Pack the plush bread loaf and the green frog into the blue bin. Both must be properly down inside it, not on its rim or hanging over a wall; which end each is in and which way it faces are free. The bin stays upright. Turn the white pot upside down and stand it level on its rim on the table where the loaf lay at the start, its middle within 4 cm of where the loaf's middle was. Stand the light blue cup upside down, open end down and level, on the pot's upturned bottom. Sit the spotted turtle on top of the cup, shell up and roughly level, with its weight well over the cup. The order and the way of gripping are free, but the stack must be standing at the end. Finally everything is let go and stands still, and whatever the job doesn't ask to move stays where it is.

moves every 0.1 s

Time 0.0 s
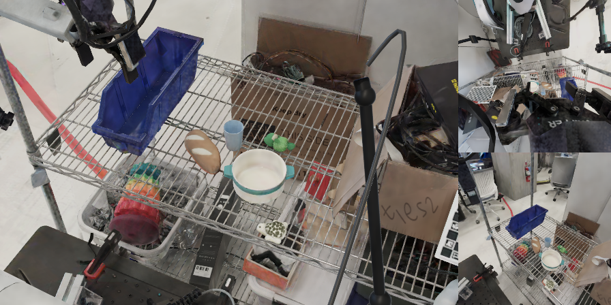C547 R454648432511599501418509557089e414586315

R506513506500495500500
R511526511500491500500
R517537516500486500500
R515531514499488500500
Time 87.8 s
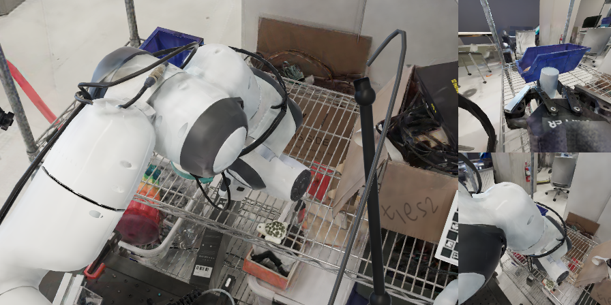C547 R475747498434528569572499569045e479631393

R510504508503503505490
R510503508503503504490
R509503507502503504490
R508504505502502503490
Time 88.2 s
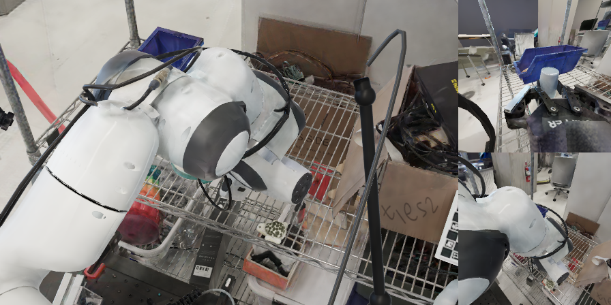C547 R477747499434526571573500568045e480633393

R506504503
R504503501
R502502500
hold
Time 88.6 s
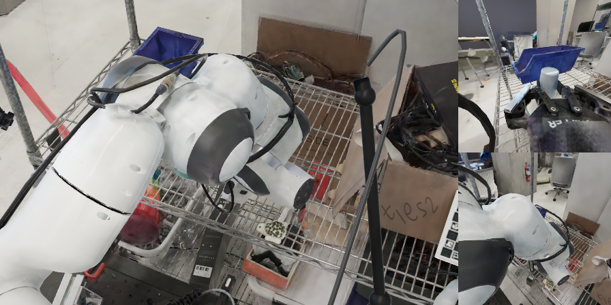C547 R478748500435523572574500567045e481635394

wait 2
R499499499
R498499499
R498499499
R498499499
R498499499
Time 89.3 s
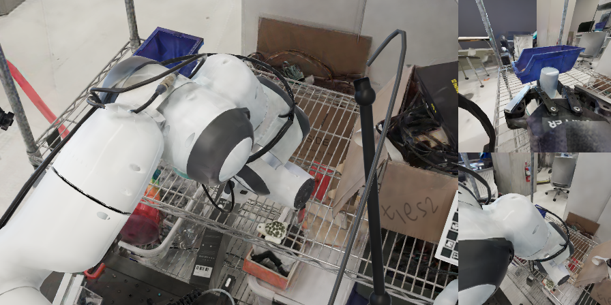C547 R478748500435524572574500567045e481635394

R499498499
R500498499
R500498499
R500498499499500500532
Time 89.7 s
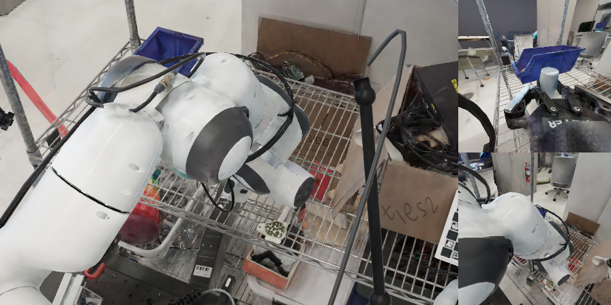C547 R478748500435524572574500568045e481635394

R499499498499500501532
R499500498499500501532
R499501498499500501524
R499500498499500501516
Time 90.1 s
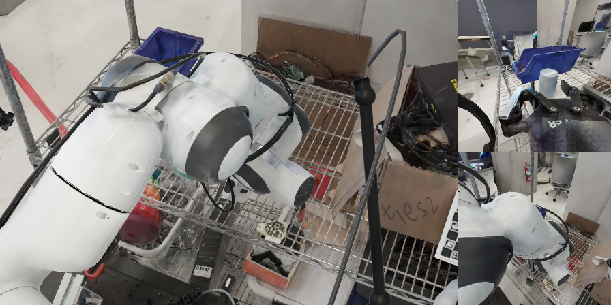C547 R478748500435524572574500568073e481635394

R499500499499500501507
hold
hold
hold
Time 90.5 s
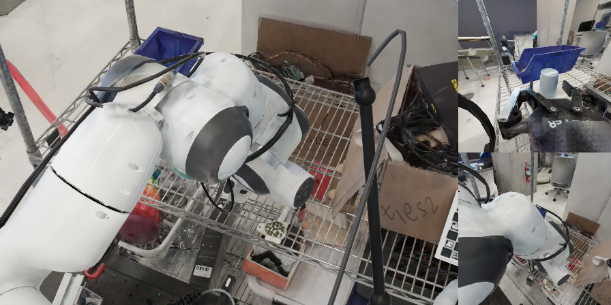C547 R478748500434524572574500567077e481635394

hold
hold
hold
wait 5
R502478497
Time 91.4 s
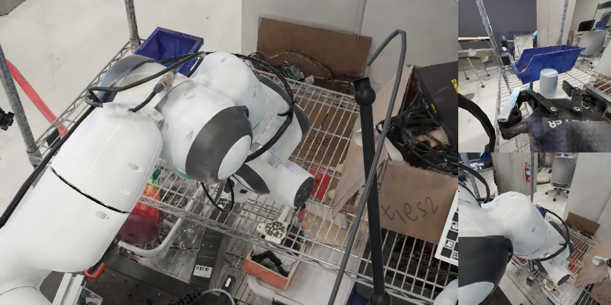C547 R478747500434524572574501567077e480634393

R505455494
R510447488499499497500
R515447481497498494500
R520470470493495488500
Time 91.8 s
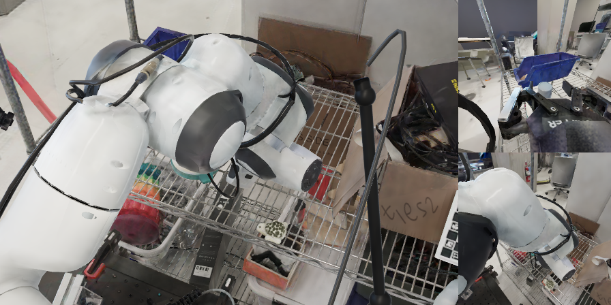C547 R480736499434525571573500568077e478626391

R523493463489493483500
R525512460487493480500
R526521461486492478500
R525524464486492477500
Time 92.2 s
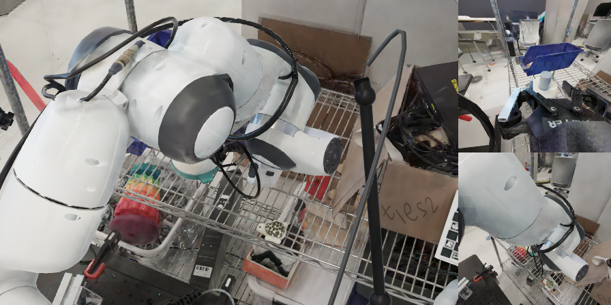C547 R489735486435545561567495574077e475617386

R526523465486492477500
R527522466486492476500
R528521466487491476500
R528520465487491476500
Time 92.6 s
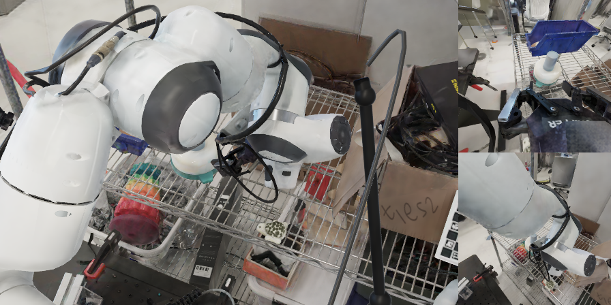C547 R497741475443566548558492581077e471613386

R529520465487491476500
R529520465487491477500
R529519465487491477500
R529519466487491476500
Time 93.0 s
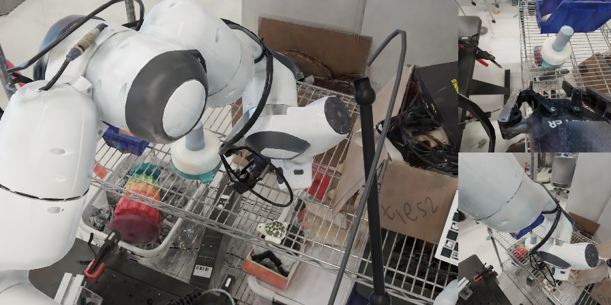C547 R504746466453581535550492586077e467611386

R529519466487491476500
R529518466487491476500
R529518466488490477500
R528516468489490478500
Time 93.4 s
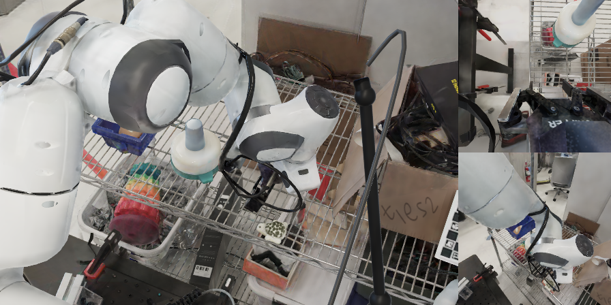C547 R514752453473595517540495592077e462609388

R525514472490491480500
R522511477492492483500
R515508486494494488500
R513507490495495490500
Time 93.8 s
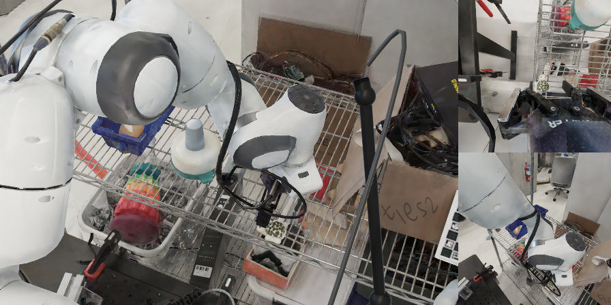C547 R519755446485599507534498594077e459609390

R514506492496495490500
R514507492496495490500
R512508493497495491500
R511508495497495492500
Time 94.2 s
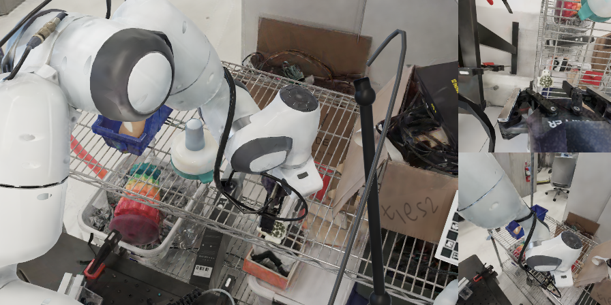C547 R521755442492600504531499595077e458609390

R511508496497496492500
R512508496497496492500
R512509497497495492500
R510508499497496494500
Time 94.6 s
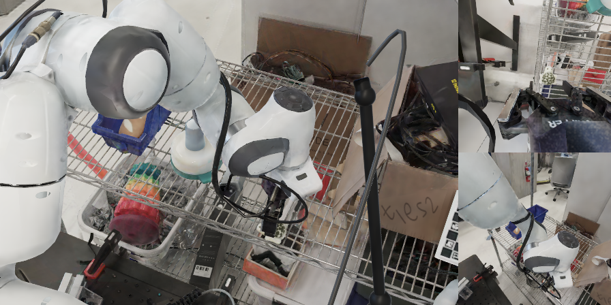C547 R523756440496600501530500595077e456609391

R509508501498496495500
R508507503499497496500
R508507504499497496500
R508506504499497496500
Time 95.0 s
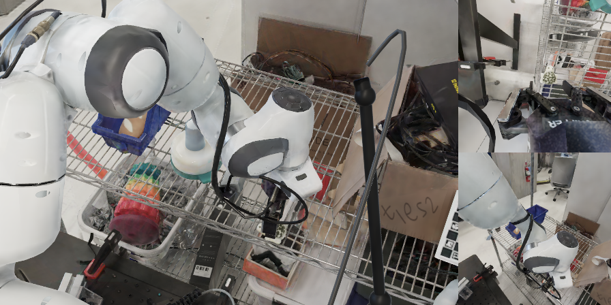C547 R523756439497600500529501596077e456609391

R508506504499497496500
R506506504499498497500
R504505504
R504503504
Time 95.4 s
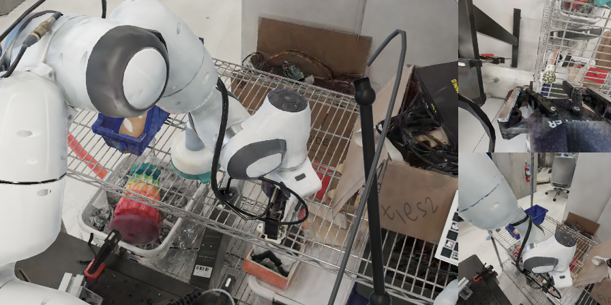C547 R524758440500600499527501596077e456610392

R503501503
R503499502
hold
hold
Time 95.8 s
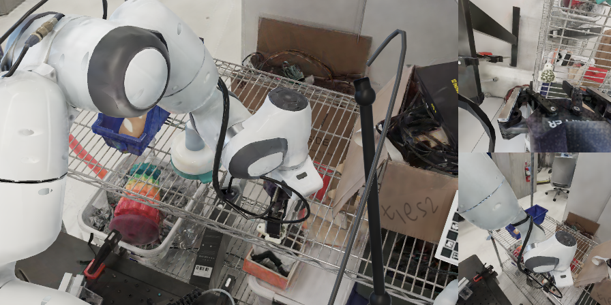C547 R525758441500600499527501596077e456611393

hold
R498500499
R498500499
R498500499
R498500499
R498500499
R498500499
R495509502
R493516505
R492521507
R494522507
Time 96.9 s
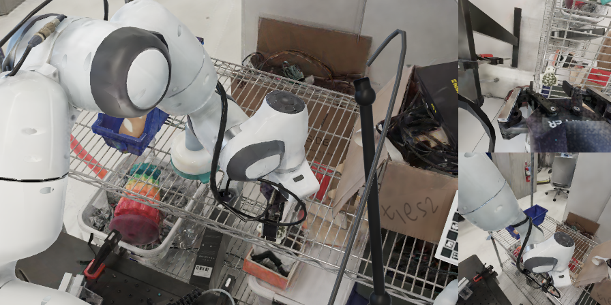C547 R523761440499600498527502596077e456612394

R499521508
R503518507
R504515507503501499500
R505513507504501499500
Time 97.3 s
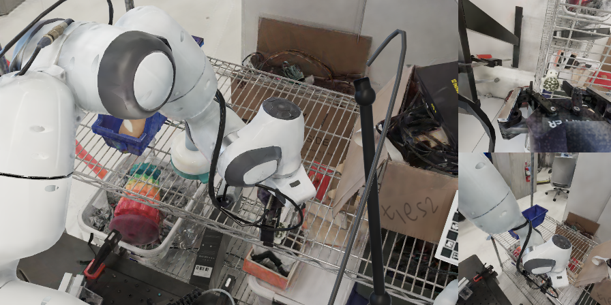C547 R522766440499600496526504596077e457615397

R504512508504501500500
R503512508504501500500
R503511508504500500500
R504508507504500499500
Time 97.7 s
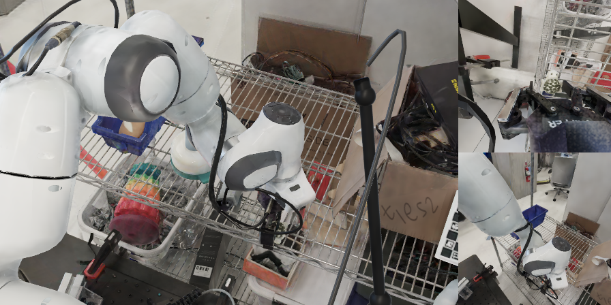C547 R522768440499600497527504596077e458617397

R503505507504500499500
R503503507504500500500
R503502507504500500500
R503502507503500500500
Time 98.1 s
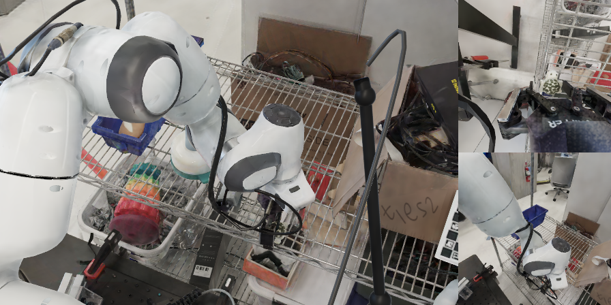C547 R523769441499600498528502596077e459618398

R503502505
R502502503
R501502502
hold
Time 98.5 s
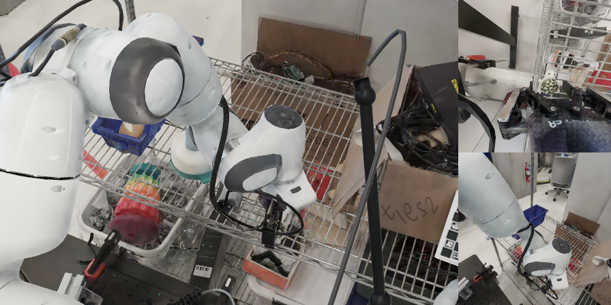C547 R523770442500600499527501596077e459618398

hold
hold
hold
hold
R499499499500500500460
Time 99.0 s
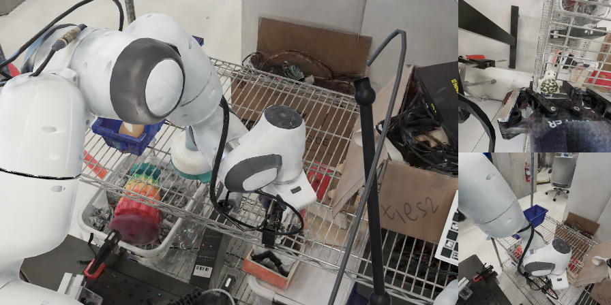C547 R523770442500600499527501596075e459618398

R499499499500500500460
R499499499500500500460
R499499499500500500460
R499499499500500500460
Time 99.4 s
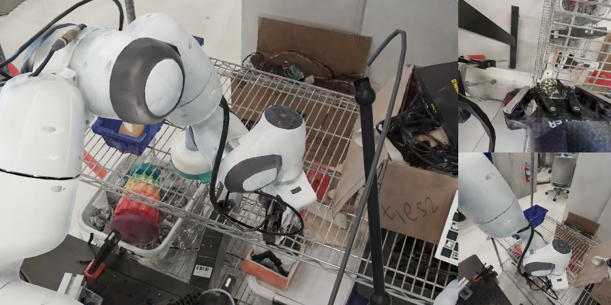C547 R523770442499600499527501596047e459618398

R500500501500499500460
R500500501500499500460
R500500501500500500460
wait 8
R499477502
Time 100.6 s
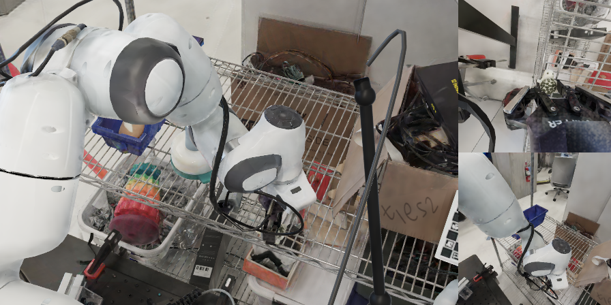C547 R523770442500600500527501596047e459617397

R498453503500499500490
R492432510500496500490
R483419512499494501490
R475415513498493502490
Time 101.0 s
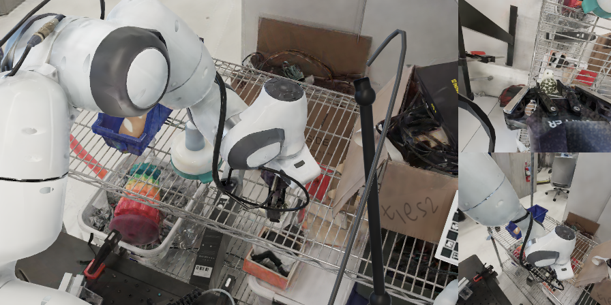C547 R524754450502600502521498598047e455611393

R470417510497493502490
R465431512497493502490
R463443516497493502490
R462464519496494501490
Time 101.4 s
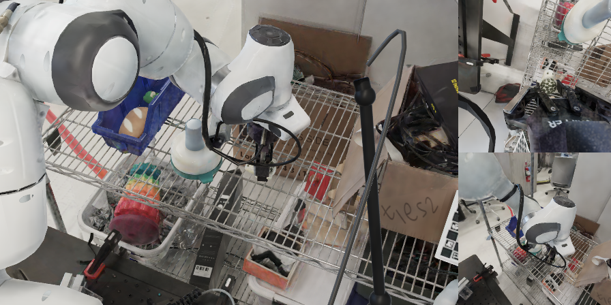C547 R516733459500600504511496599047e448601386

R465480521495495501490
R468491524495496500490
R478497515495498500490
R481500517495498500490
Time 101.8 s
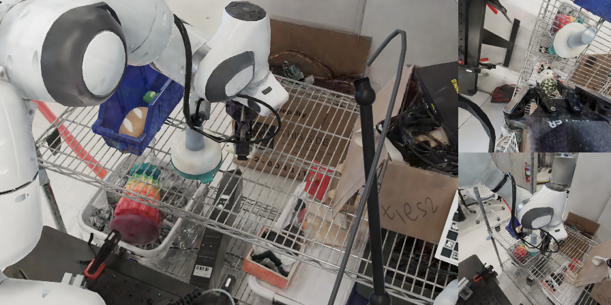C547 R506729469500600504505496600047e445601386

R481502520495497500490
R478502527495497499490
R482502521495498499490
R481503523495498499490
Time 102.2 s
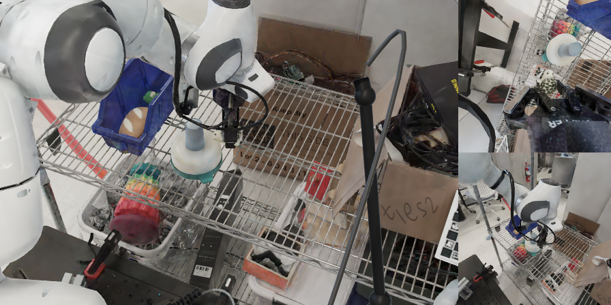C547 R499729478499600504501496600047e443603389

R480503525495497499490
R479502527495497499490
R483501522495498499490
R486501519495498498490
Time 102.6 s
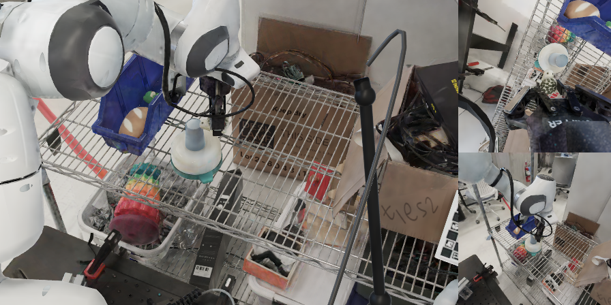C547 R493729487498600504496496600047e442606393

R489501515495498498490
R490501513495499498490
R492501510495500499490
R493501508495500499490
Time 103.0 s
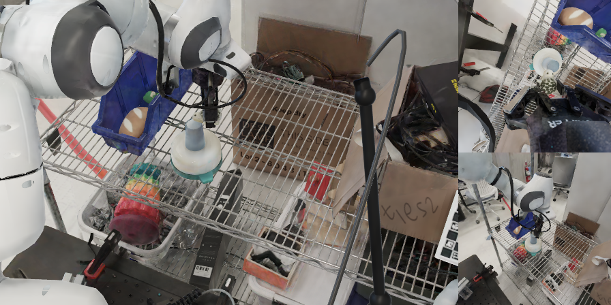C547 R489729493498600504493496600047e441609396

R495501505495500498490
R496501503496500498490
R496501502496501498490
R496500501495501498490
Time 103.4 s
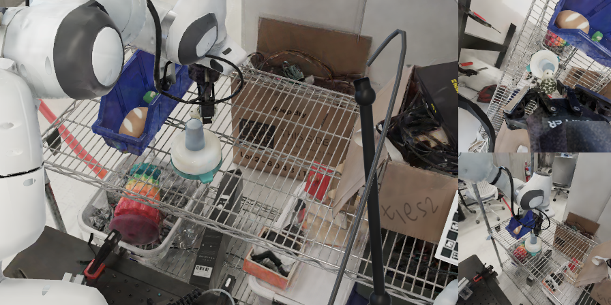C547 R487729496499600504491496600047e441610397

R496500501495501498490
R498500499495501498490
R500501497496501498490
R501501495496501498490
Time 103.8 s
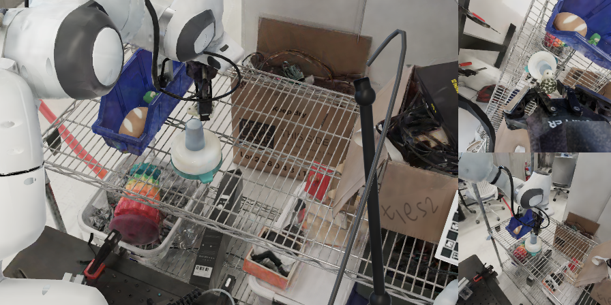C547 R486729498499600504491496599047e440611398

R502501493495502499490
R502501493495502499490
R502500493496502499490
R502500495497501498490
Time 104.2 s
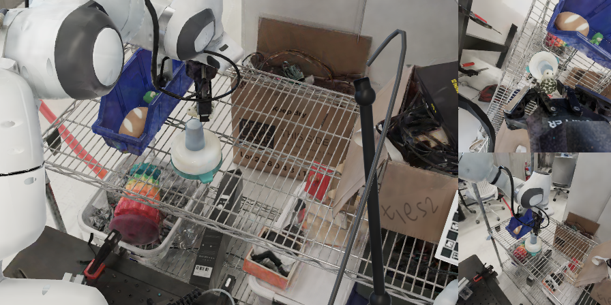C547 R486729497499600501491499600047e440611398

R502500496
R501500497
hold
hold
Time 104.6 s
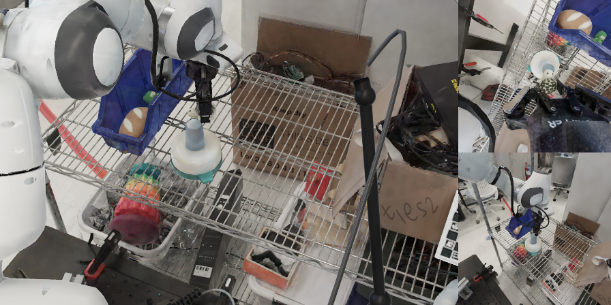C547 R486729496500600500492500600047e440611398

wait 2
R492504502
R486508503
R482510504
R482511504
R485509503
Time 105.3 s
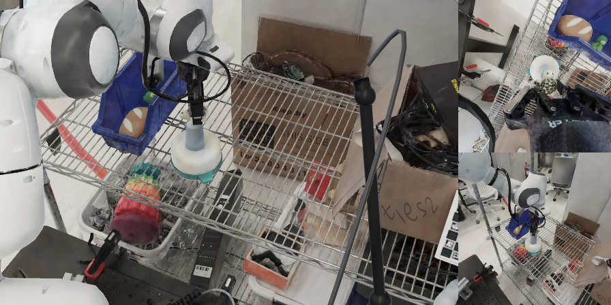C547 R481732497500600498492502600047e438612399

R492509503
R497509502
R500510502
R500512503
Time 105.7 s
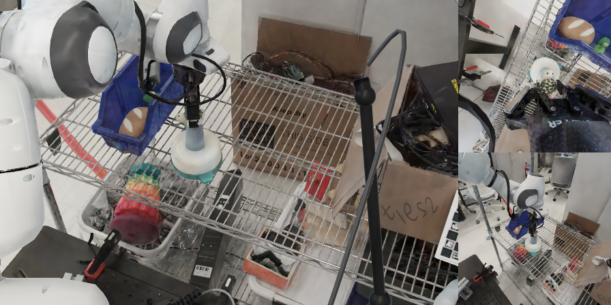C547 R480734497500600497492503600047e438613400

R500512504
R500510504
R499507504503501501490
R499504505503501501490
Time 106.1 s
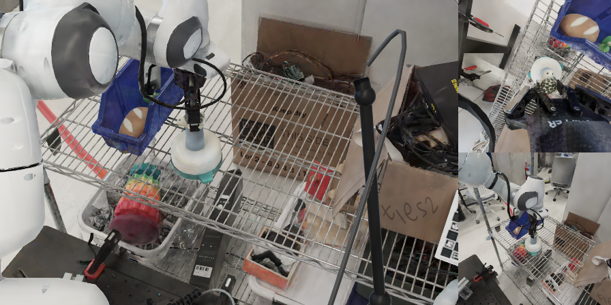C547 R480736496501600497492503600047e438614401

R499502505503501501490
R499502506503500501490
R499502506503500501490
R499502505503500501490
R499502503
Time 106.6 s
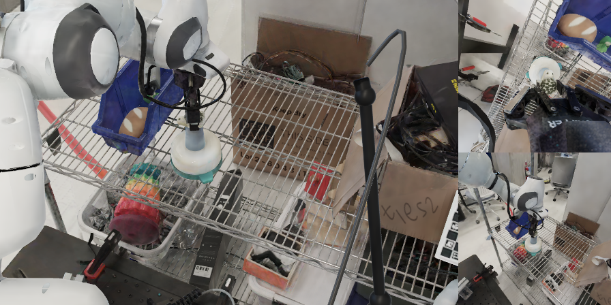C547 R480737497501600498492502600047e438614401

hold
hold
hold
R498500498
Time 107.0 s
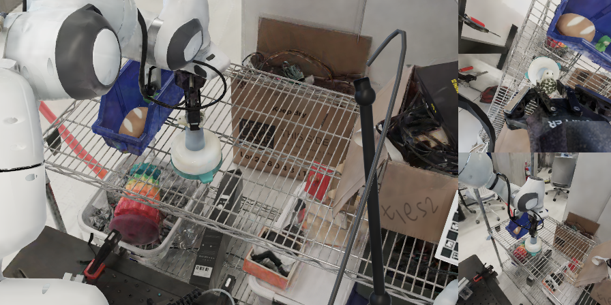C547 R480737498500600499492501600047e438614401

R499500498
R499499498
R500499498
R500499499
R500498499
R500498499500499500534
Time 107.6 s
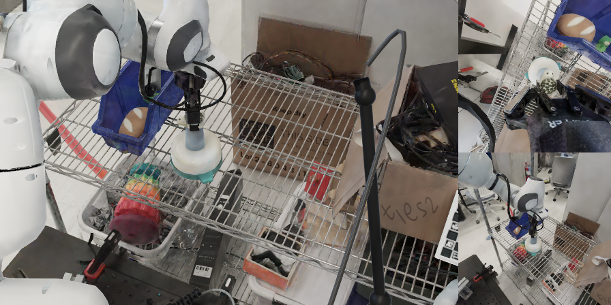C547 R480737498500600499492501600047e438614401

R500498499500500500534
R500498499500500500534
R500498499500500500526
R500498499500500500517
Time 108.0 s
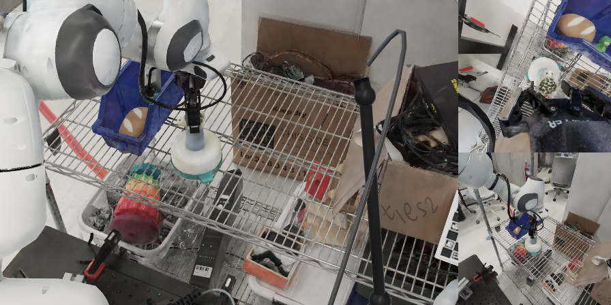C547 R480737498500600500492500600076e438614401

R500498499500500500508
R500498499
hold
hold
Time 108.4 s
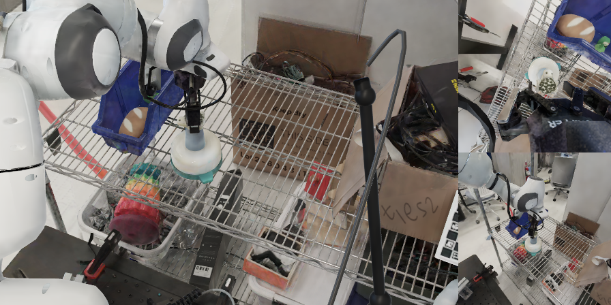C547 R480737498500600500492500600081e438614400

hold
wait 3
R499479499
R499457498
R496438491
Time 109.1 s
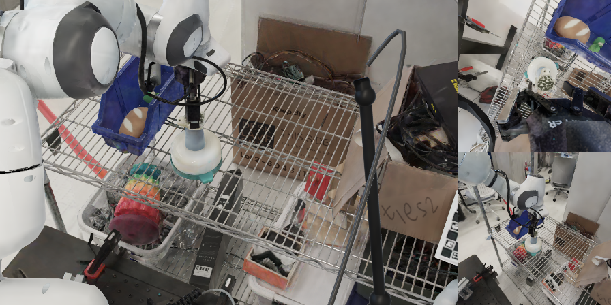C547 R480731499500600501492499600081e438612398

R493428483
R493446481
R495469483497500499500
R498491486496501498500
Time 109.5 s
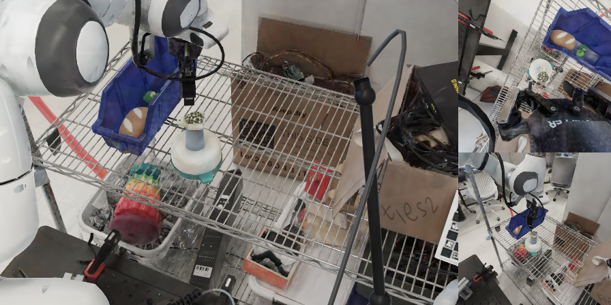C547 R477714497497600503491496600081e437603391

R501503489496501497500
R502506492496501497500
R503503495497501497500
R503501498498502497500
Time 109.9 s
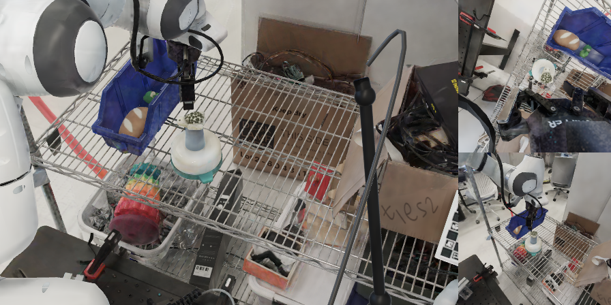C547 R477716494499600501491499600081e437603390

R502499500498502498500
hold
hold
R502499502
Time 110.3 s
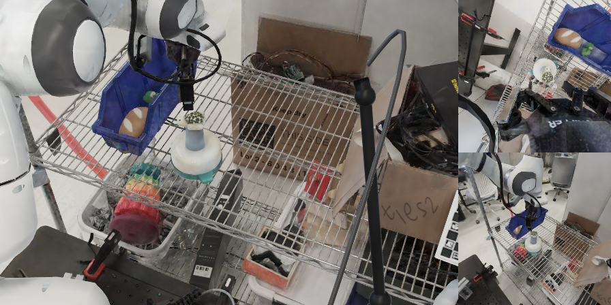C547 R477716494500600500492500600081e437603390

R502499503
R501500503
R501501503
R501502502
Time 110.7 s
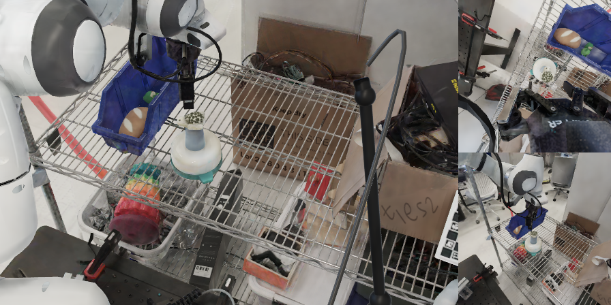C547 R478715494500600500492500600081e437603390

R501502502
R501502501
hold
hold
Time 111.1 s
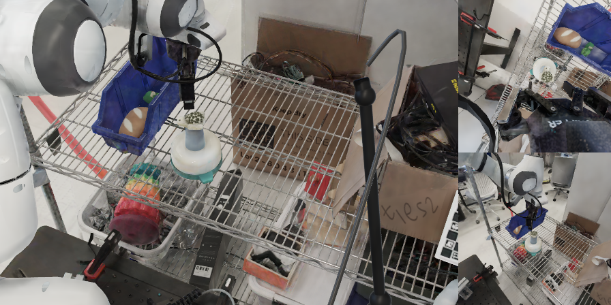C547 R478716494500600499492501600081e437603391

hold
hold
hold
hold
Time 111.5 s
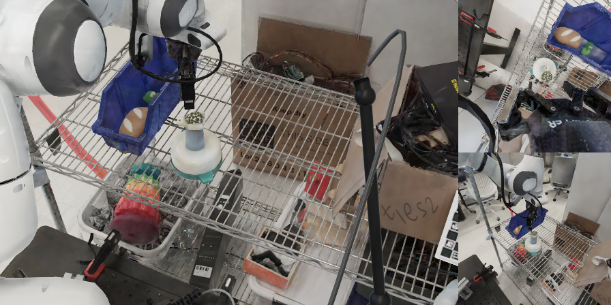C547 R478716494500600499492501600081e437603391

hold
hold
hold
hold
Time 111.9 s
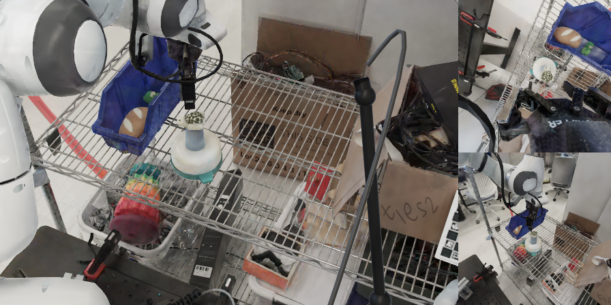C547 R478716494500600499493501600081e437603391

hold
hold
hold
hold
